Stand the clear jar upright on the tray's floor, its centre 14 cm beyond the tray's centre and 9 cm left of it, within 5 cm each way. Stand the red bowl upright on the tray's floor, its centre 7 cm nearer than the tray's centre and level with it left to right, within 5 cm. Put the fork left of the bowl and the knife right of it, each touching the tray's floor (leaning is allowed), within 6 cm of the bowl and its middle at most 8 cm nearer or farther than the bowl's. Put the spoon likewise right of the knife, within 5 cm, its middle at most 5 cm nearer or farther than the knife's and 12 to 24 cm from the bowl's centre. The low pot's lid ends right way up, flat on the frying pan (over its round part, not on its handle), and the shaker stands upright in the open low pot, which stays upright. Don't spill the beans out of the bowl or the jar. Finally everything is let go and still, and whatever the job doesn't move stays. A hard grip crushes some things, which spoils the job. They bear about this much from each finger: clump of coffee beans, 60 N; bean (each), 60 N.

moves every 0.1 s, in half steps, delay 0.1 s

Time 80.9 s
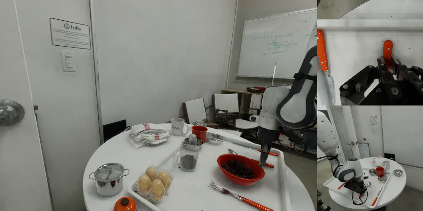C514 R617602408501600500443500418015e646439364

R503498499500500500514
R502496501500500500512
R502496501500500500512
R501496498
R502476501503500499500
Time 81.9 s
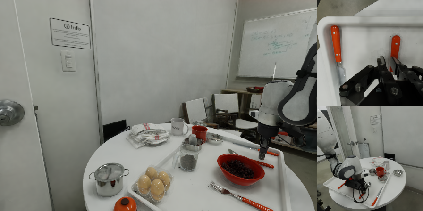C514 R619596413506600508443510418015e642436359

R545480562522500484500
R548494565520500486500
R538506549512500489500
R533518547512500489500
R524524546514500490500
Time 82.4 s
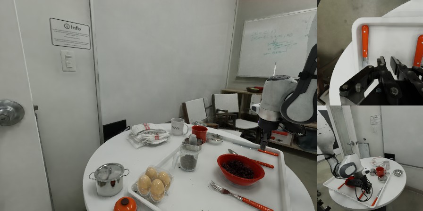C514 R626591424515597521445526421015e634436353

R521526545514500490500
R516528539512498489500
R511524529509498492500
R509524524509498492500
R510522520509500492500
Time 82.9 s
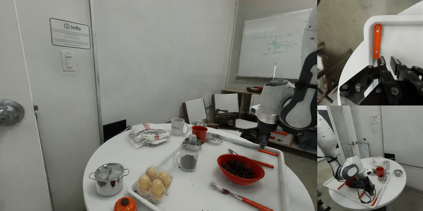C514 R629594430519594528446534423015e628442352

R511522518509500492500
R509524518509500492500
R509524518509500492500
R509524518509500492500
R508520513506500494500
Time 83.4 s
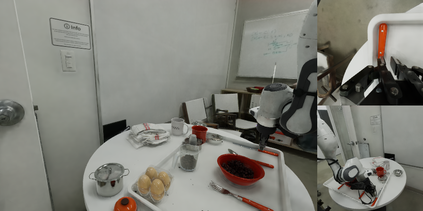C514 R631596433523592532448540425015e623446351

R505516510
R504512508
R504508508
R504508506
R505508504
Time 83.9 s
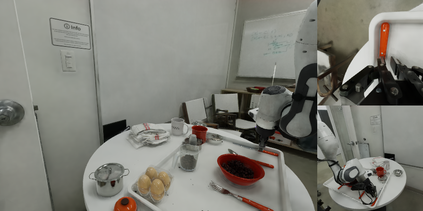C514 R631597434524591534449542425015e621449350

R503508503
R502506501
hold
hold
hold
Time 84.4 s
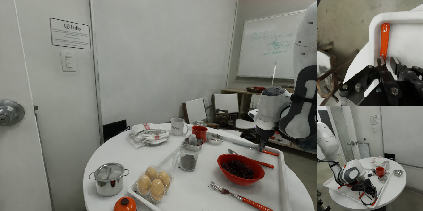C514 R632599434525590535448543426015e620450350

hold
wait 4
R506502508
R510506514
R513510519
R514514520
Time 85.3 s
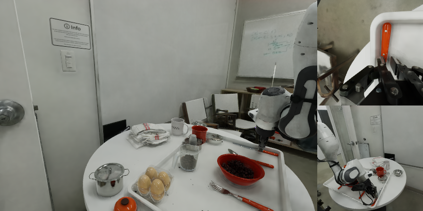C514 R632598435525590535449543426015e620451350

R511518516
R505518510
R501520504
R497520501
R497520501
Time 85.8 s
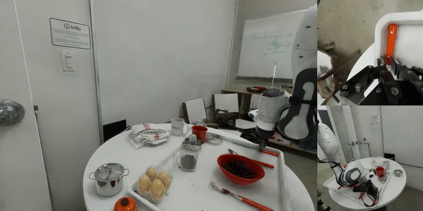C514 R634600437526590535449544426015e620452352

R497520501
R497518501
R497516501
R497514501
R499512502
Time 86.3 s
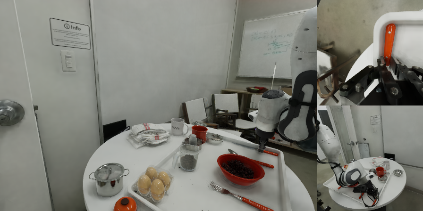C514 R634601437526590535450544425015e620454352

R496508492
R495504484
R492504474
R488504466
R487504458
R486502449
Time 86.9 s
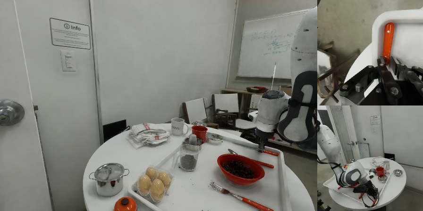C514 R633602437525590535449543426015e620454352

R484502442
R486502436
R492502442
R498502451
R505482460
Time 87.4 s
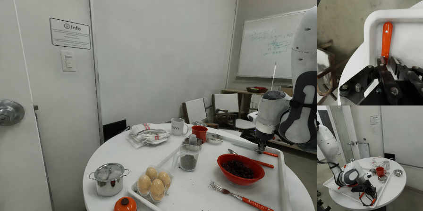C514 R630602433524590536450543425016e618453350

R510462465
R517454468484506509512
R522446474473506518512
R529442478459506526509
R536436487453504533500
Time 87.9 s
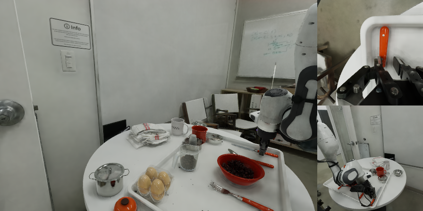C514 R631601430521593529446536424027e625449353

R535434495452502535500
R528442499456500531500
R515458494467498523500
R501482485479496512500
R489504475488496504500
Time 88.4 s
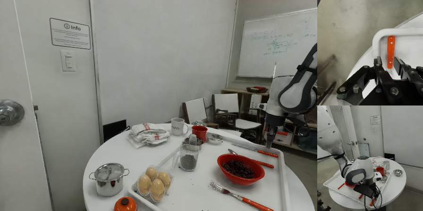C514 R639593433502600505439505421028e659436367

R485516470489494501500
R488520473492496499500
R495516477492496497500
R501510485494498498500
R500506487494496498500
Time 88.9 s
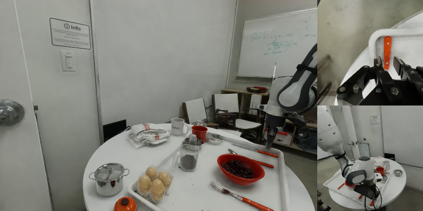C514 R638594431499600502439501421028e662437369

R499502489
R500502487
R498502487
R499502489
R499500491
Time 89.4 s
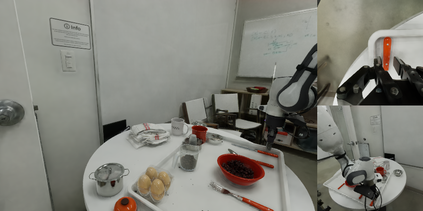C514 R638595430500600501440500420028e662437369

R499500496
hold
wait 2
R498516499
R496532499500496500500
R496542499
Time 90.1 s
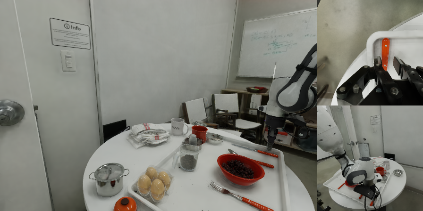C514 R638595429500600499441499419028e662438369

R497548501
R496538505
R497526509
R497514509506498500500
R499508510506500500500
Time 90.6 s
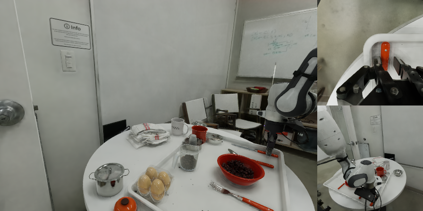C514 R637601428500600497442498419028e662442372

R499506510506500500500
R501506509
R502506507
R503506505
R503506505504500499473
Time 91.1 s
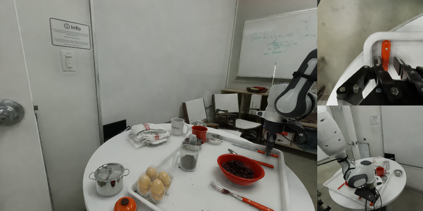C514 R637602429500600498442498419028e661442372

R503506505504500499473
R503506503503500499476
R502504501501500498485
R502504501501500498486
R503504499501500498486
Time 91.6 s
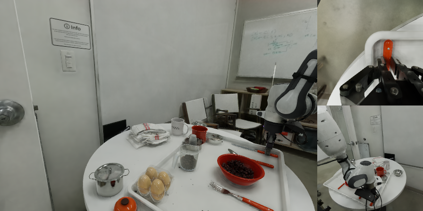C514 R637602429500600500442500418014e661443372

R503484499500500500486
R501466498
R497438490
R492408485
R494414479
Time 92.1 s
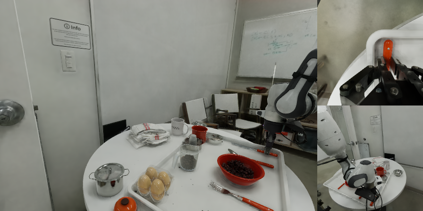C514 R637600430500600501443501418014e660442372

R496430473
R501450471
R501468471494502498490
R503476473494502498490
R500478475
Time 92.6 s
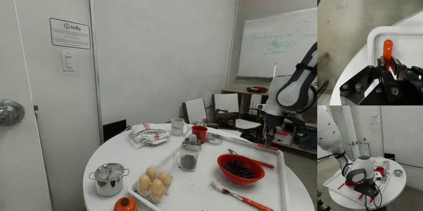C514 R636593430500600502443501418014e661436368

R500478481
R500480487
R500486494
R503494499
hold
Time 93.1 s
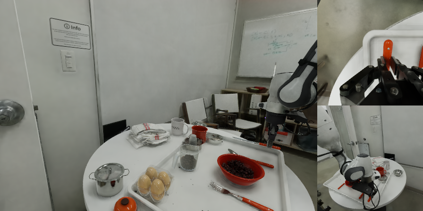C514 R636590427501600500442500418014e661433366

R501506503
R501508504
R499506504
R499506504
R499506504
R499506504
R499506504
R499506504
R498506506
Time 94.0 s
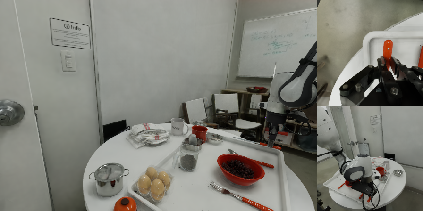C514 R636590427501600499442500418014e662433365

R498504506
R497502508
R497500508
R498500506
hold
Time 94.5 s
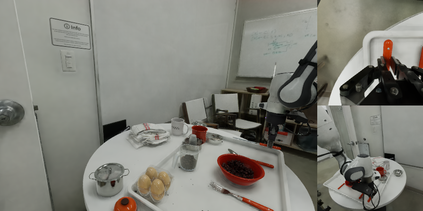C514 R636591427501600499442500418014e662434366

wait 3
R489488490
R480474478
R462470457
R452464437
R443464419
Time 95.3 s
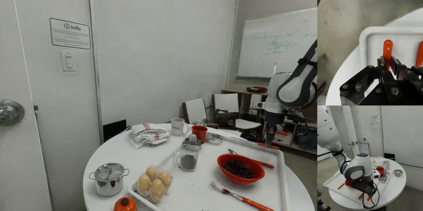C514 R632590426500600499443499418014e661433365

R440466408
R441470406
R445474407
R449478409
R452480412
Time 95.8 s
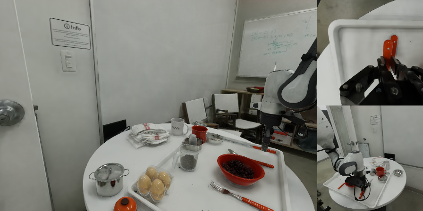C514 R619588412500600499443499418014e654430359

R461498423
R470514433
R488532456
R503544473
R510550489
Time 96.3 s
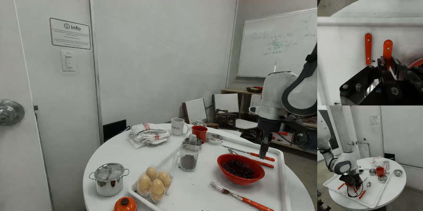C514 R609590400500600499443499418014e648430356

R512546496
R508538501
R505530504
R503524505
R503520505
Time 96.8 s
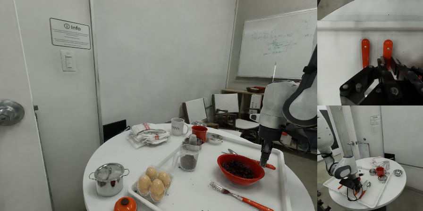C514 R611598399499600498443498418014e645435360

R503520505
R504520506
R504518506
R504514506
R504508506
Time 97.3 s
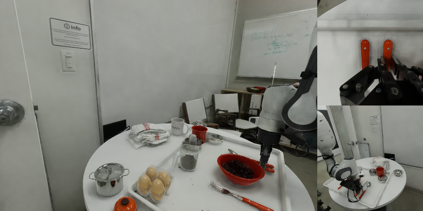C514 R610601399499600498443498418014e644437361

R504502506
R505500504
R505498504
R504498501
hold
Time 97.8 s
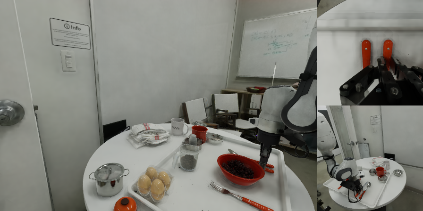C514 R611602399500600499443499418014e643438361

hold
hold
hold
hold
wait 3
R501498498499498502514
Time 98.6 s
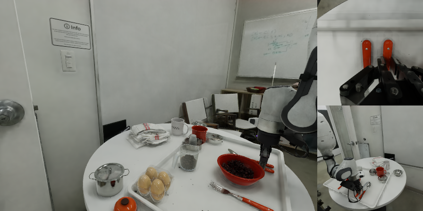C514 R611602399501600500442500418014e642438361

R501498498499498502512
R501498498499498502512
hold
R503478499
R501458496
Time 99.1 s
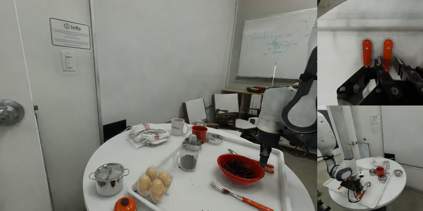C514 R611602400501600500443500418027e642437360

R501426496
R505398491
R511378485497498497540
R520366477497498497540
R527362471497498497540
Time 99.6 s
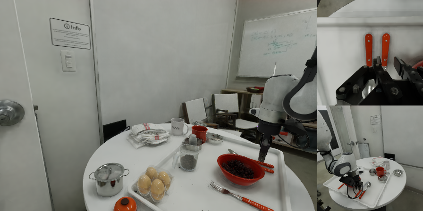C514 R610590401499600501442501419034e648429355

R531364466496498499540
R529376465496498499540
R526390467496498499531
R520426471496498499523
R512456477496498499515
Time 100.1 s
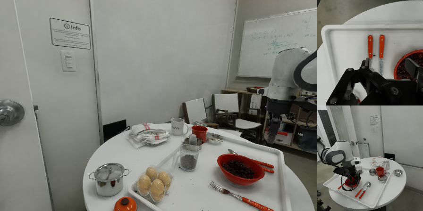C514 R613568399500600502442502419075e657415341

R509482480496498501507
R503494484494498500500
R502498488494498500500
R499498489
R498496493
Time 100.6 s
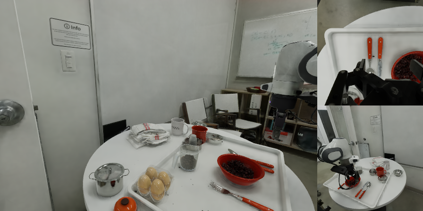C514 R615565397501600501442501419086e660413336

R499496497
R498496499
R499496502
hold
hold
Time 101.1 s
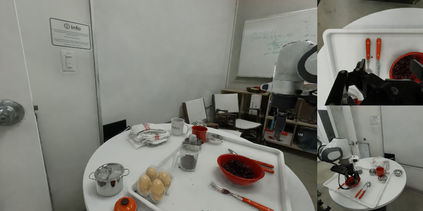C514 R615564396501600499443500418086e660412336

hold
hold
hold
hold
hold
